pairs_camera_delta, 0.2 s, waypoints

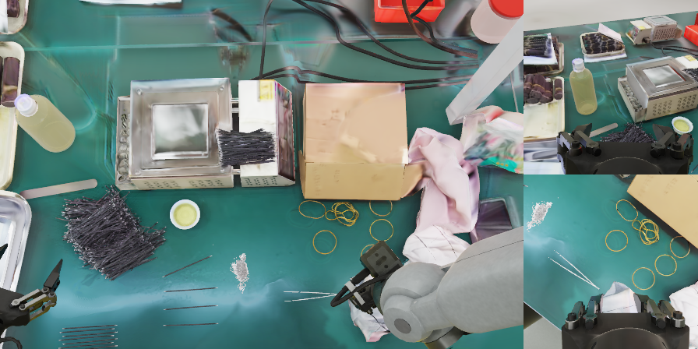R 178 184 1113, -8 9 99, 77 -63 12, 46. L -350 123 996, 22 -63 75, 96 26 -6, 89. Camera 1212, 0 -24 -97

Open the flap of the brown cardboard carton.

R: position x=-6 y=-23 z=+6 rotation rx=+6.9 ry=-1.3 rz=+6.0 grip=-45
